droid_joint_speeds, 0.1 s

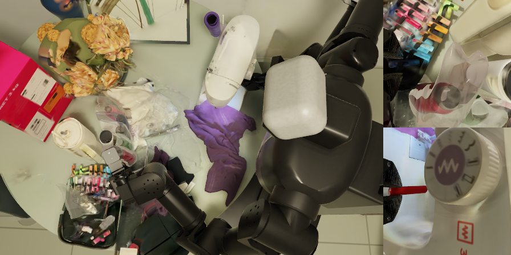R joints 67 -85 15 -133 -43 -28 -48, 234 -278 122, 79 11 -60, 14 -99 0, 9. L joints -18 18 -16 -103 -52 73 -71, 507 261 96, 41 -14 -90, -58 -80 -14, 19. Camera 192 287 1258, 12 -26 -96, -90 -43 0

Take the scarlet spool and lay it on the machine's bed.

[0.02, -0.04, 0.00, 0.00, -0.01, -0.04, -0.02, 1.00, -0.01, 0.01, -0.01, -0.01, 0.00, 0.01, -0.01, 0.80]
